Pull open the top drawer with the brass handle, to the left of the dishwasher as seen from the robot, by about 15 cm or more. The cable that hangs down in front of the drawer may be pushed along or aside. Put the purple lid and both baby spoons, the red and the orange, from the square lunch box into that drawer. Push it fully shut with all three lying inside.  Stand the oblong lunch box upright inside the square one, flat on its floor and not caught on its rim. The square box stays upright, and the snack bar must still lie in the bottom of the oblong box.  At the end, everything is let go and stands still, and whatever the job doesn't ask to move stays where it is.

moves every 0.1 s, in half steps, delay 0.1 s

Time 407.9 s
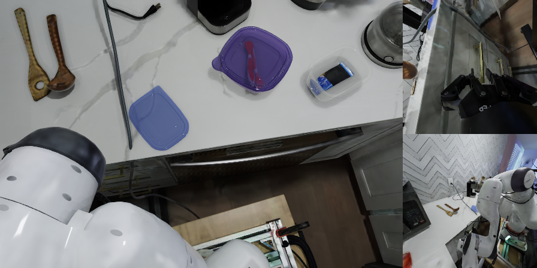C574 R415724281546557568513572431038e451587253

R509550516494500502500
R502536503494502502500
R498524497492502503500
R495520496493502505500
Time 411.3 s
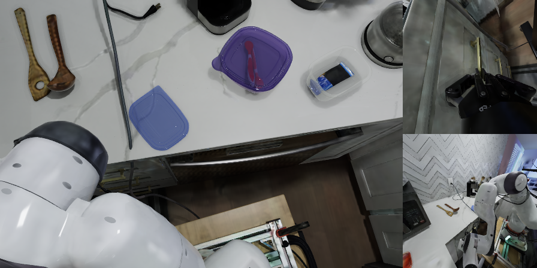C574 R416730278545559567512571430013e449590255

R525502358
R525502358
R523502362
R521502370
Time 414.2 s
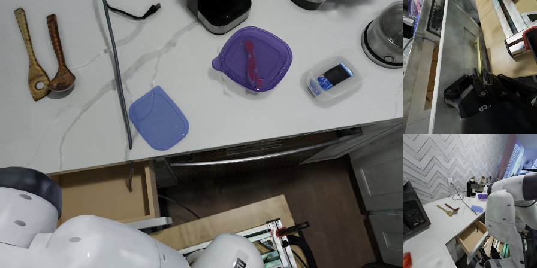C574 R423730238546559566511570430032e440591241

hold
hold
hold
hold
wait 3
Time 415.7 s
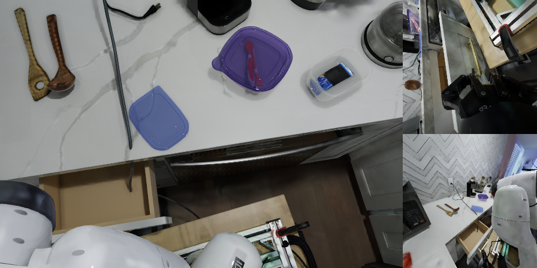C574 R415716227544565562484574434035e449582234

R518356529478508525500
R530368550480504524500
R533402547487502519500
R541402566481502521500
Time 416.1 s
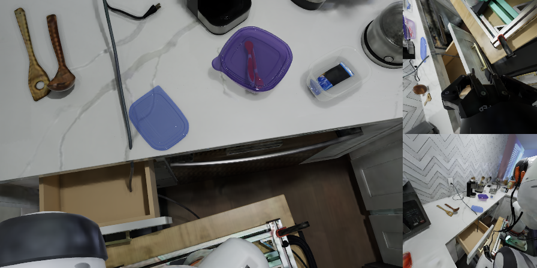C574 R415696228540577549473561426035e473565222

R536426562487500519500
R542412588482502523500
R554416619478502525500
R565420642471504525500
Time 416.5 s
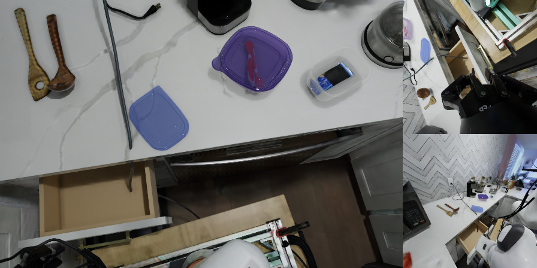C574 R420684238536585540468551420035e495561203

R575426655470504526500
R578436653467504526500
R582444645470504526500
R583450642470504526500
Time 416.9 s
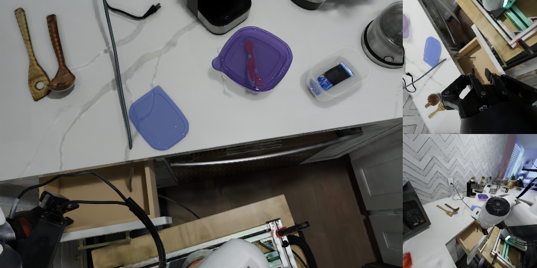C574 R430673262527593525461534414035e510563196

R592458641474504526500
R598462639477504526500
R609468634484504526500
R613470631490504527500
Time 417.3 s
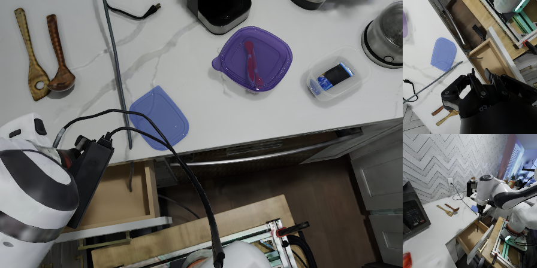C574 R445666283517598512457518412035e516564195

R623474624495504528500
R631476621502502528500
R642482615507502527500
R650488610514502527500
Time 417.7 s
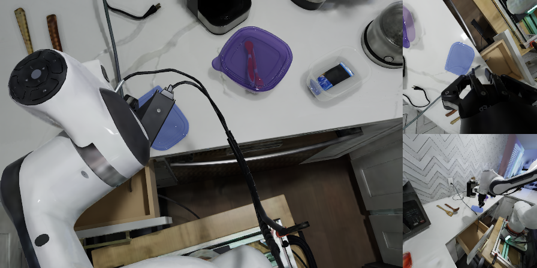C574 R464662301502600509453509412035e519565194

R657494602516502526500
R660498596518504526500
R662500592520504525500
R662500592520504525500
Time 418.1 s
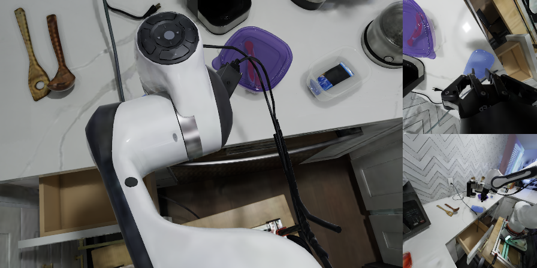C574 R486661316488598516451508413035e523566194

R660504588518502522500
R656508591515504519500
R649518586510504515500
R637526584507502510500
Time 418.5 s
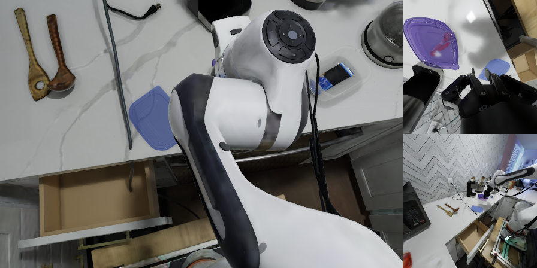C574 R510662326477594524449509414035e527566197

R619532575
R607534569
R574524553
R545512539501504494500
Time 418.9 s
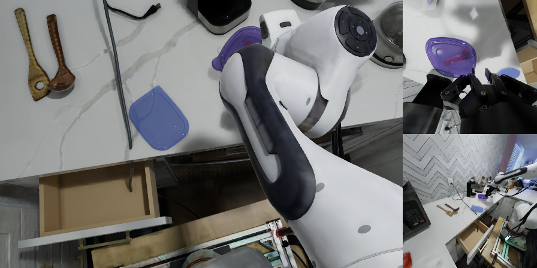C574 R525667334473593525449508414035e528565205

R525504529501504494500
R515500521
R514498517
R513496515
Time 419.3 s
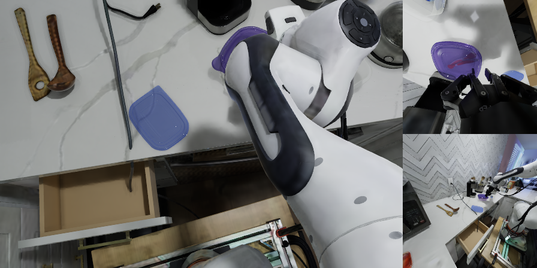C574 R526667336475594525449509414035e527564209

R511498512
R510500508
R507502503
R506502501
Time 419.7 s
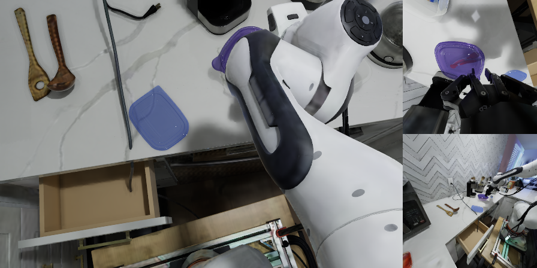C574 R527667337476594526448510415035e526564210

R503502498
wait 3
R489516491
R475534486
R475552486
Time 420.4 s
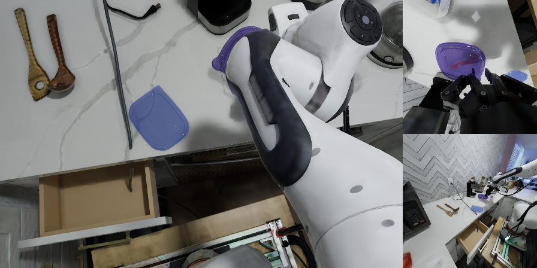C574 R528668337476594526448510415035e526563211

R479564488
R485550493
R488532496
R488516501
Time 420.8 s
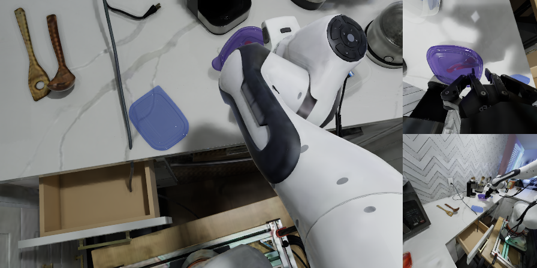C574 R526675335477594526448510415035e525563213

R488506501
R487506499
R487506499
R489506498
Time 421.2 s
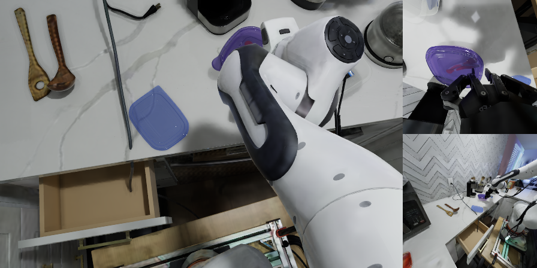C574 R526675336477594526448510415035e525563214

R490506497
R492506496
R494504495
R495504493
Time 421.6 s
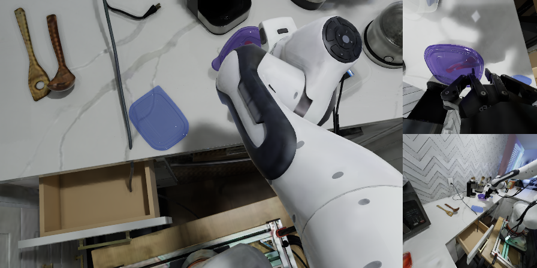C574 R525676336476594526448511415035e525563214

R495504493
R494504492498498501466
R493506490498498501466
R493506490498498501469
R495508489498498501479
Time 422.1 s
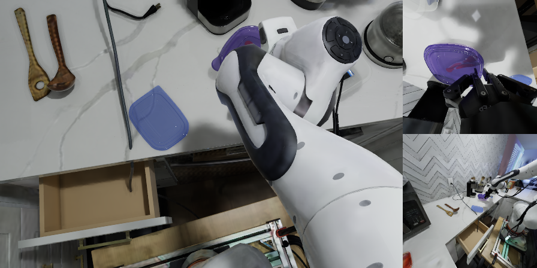C574 R525676336476593526448511415012e525563214

R498502494498500501489
R502500496500500500493
R500484497497498502493
R500468497492496503493
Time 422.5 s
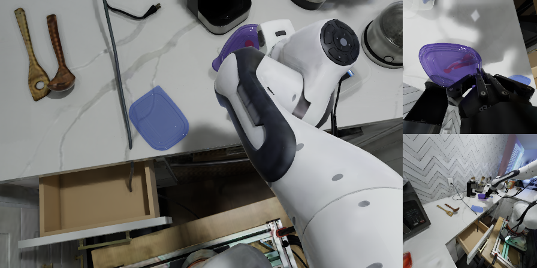C574 R524676335476593526448510415007e526563213

R497446492491496504493
R494422492491496504493
R493412493
R496410491
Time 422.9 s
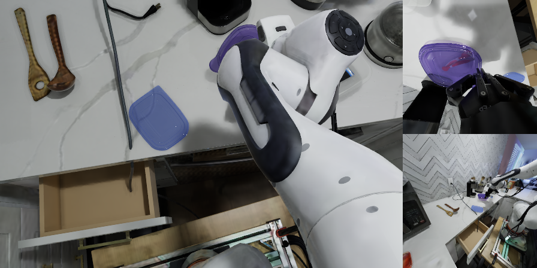C574 R522671334472594521451505413007e526563212

R505430489
R510450490
R514466492
R517474493
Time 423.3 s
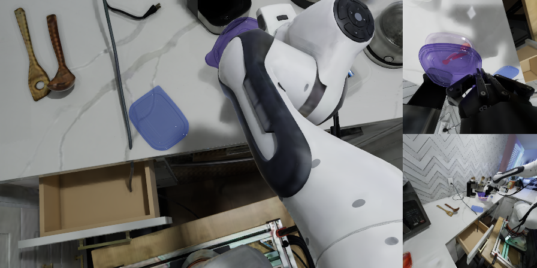C574 R520665334470593522451505413007e527564208

R515478494498504494493
R515480497
R509484499
R504492499
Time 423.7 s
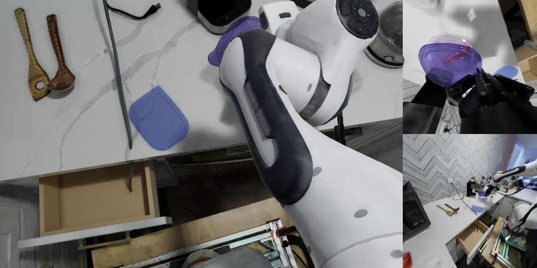C574 R522663333473594521450505414007e527564206

hold
hold
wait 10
R471496493499504498493
R444488486497508495493
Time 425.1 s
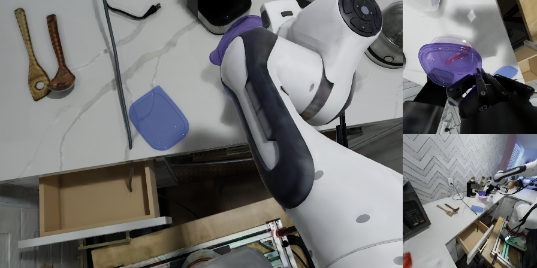C574 R522662333473594521449505414007e526564205

R398478469493516490493
R366468455492522489493
R344468438491524487493
R341470426491526487493
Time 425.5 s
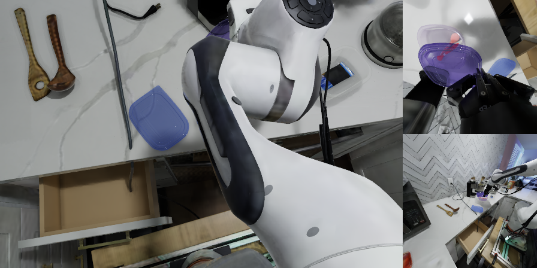C574 R503660329481596518443504418007e522564203

R345478418489528488493
R350486415489530488493
R356492413489530488493
R356496413488530489493
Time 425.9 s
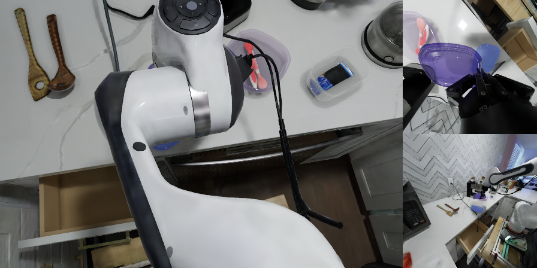C574 R477657318490599514433504426007e518563198

R351498414486528490493
R342498413485528493493
R337498414485528493493
R333498419484528491493
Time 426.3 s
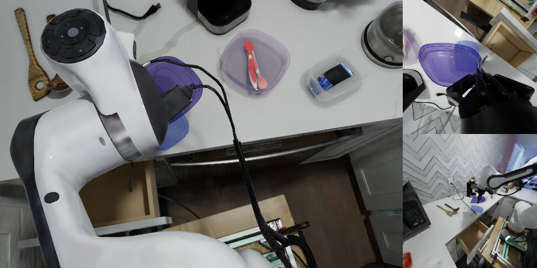C574 R455658304498600509424505435007e513563197

R333498419483528493493
R335500418480528492493
R353506402481524494493
R368510388481522494493
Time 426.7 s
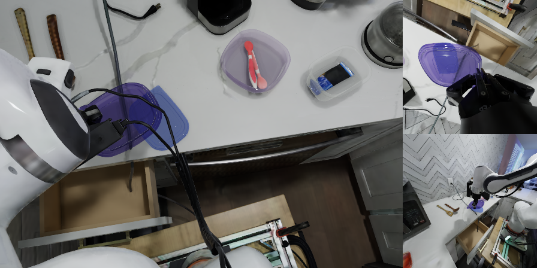C574 R432658290504600503416505445007e508561201

R399514370485518496493
R425514358489514498493
R449518350490512500493
R468522346493510500493
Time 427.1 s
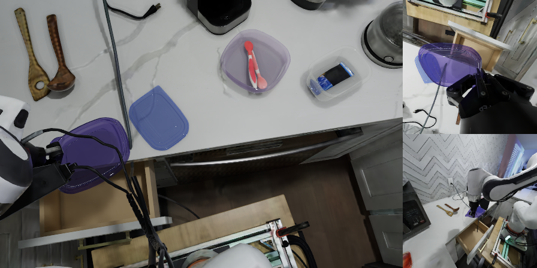C574 R418662271508600497413505451007e505561202

R484548362494508502493
R494570380494506502493
R498598421495506503493
R498618455495506503493
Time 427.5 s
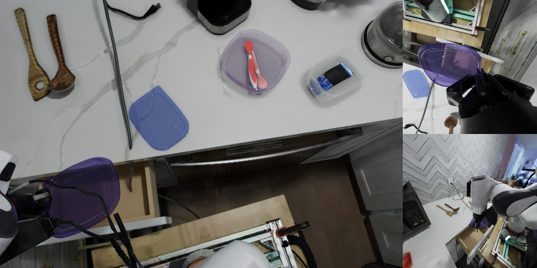C574 R416671252510599494412505452007e506561200

R497628485493506505493
R491632501491504504493
R487624519491504504493
R482614534493504505493
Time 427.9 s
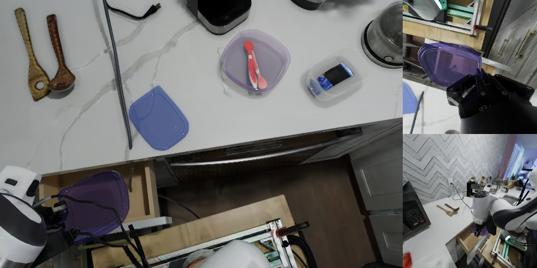C574 R417689250509599492412504453007e500560206

R480594551
R479580564500500503493
R478566569502500503493
R474558572504500502493
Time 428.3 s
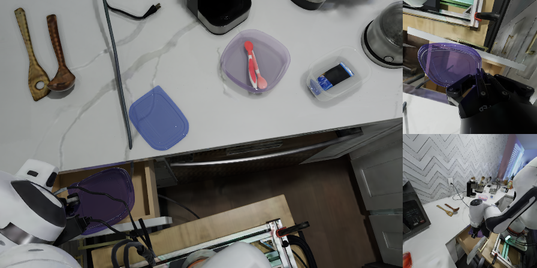C574 R416702257508599492411503454007e490560218

R474564564508500504493
R476572556511502505493
R480584541515502504493
R483590529518502505493
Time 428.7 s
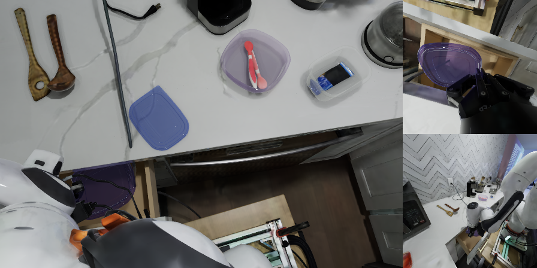C574 R414711266508600498412506453007e482562229

R485594520519502506493
R489596515520502508493
R490592510519502509493
R489588505517502507493
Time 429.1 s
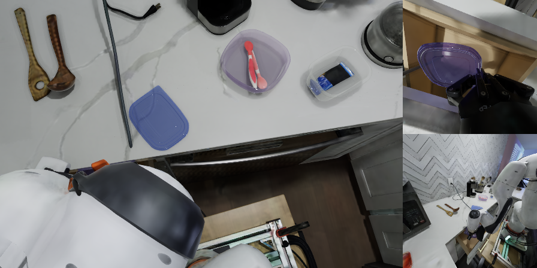C574 R414725269505599511412510453007e475567240

R486562505511502505493
R483536504507504503493
R482516505
R483502507
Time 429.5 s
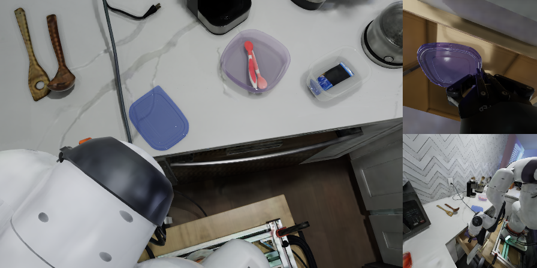C574 R414733268505599515412511454007e469571245

R489498508
R493498507
R496498505
R496500501
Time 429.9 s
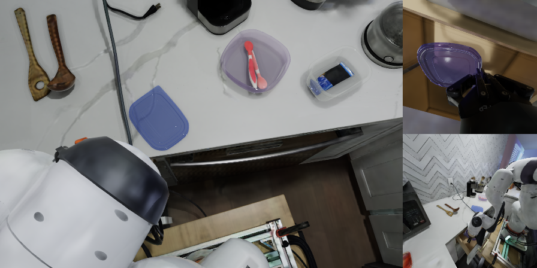C574 R412732269504599516411511455007e468571245

hold
hold
hold
hold
